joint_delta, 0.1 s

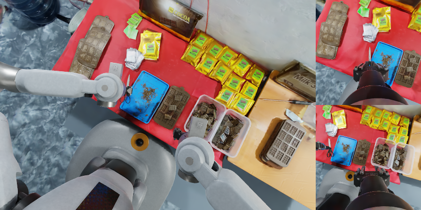R joints 45 41 -89 126 162 -28 65, 356 -141 153, 13 3 -99, 26 -96 0, 45. L joints -2 -38 57 -115 -152 3 -81, 391 175 47, 13 4 -99, 36 -93 1, 15. Camera 355 -19 895, 6 3 -100, 50 -87 0

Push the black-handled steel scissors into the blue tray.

R500500500500500500500501 L466465544502506540516485
